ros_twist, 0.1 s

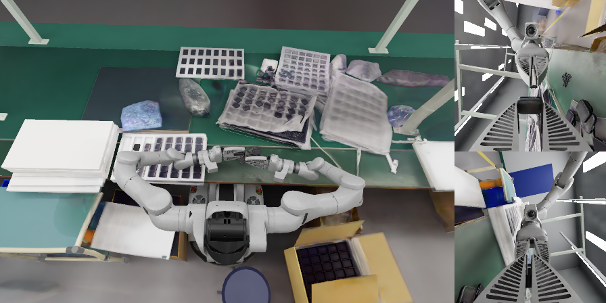R 388 -112 155, 20 98 -4, 19 0 98, 7. L 436 -81 153, 18 -98 -2, -17 -1 -99, 42. Camera -181 7 1311, 47 -1 -88, 1 -100 1

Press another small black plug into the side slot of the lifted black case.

right_twist: {linear: {x: -0.012, y: 0.016, z: -0.010}, angular: {x: 0.04, y: 0.05, z: 0.00}}
right_gripper: {position: 0.003}
left_twist: {linear: {x: 0.000, y: 0.000, z: 0.000}, angular: {x: 0.00, y: 0.00, z: 0.00}}
left_gripper: {position: 0.038}
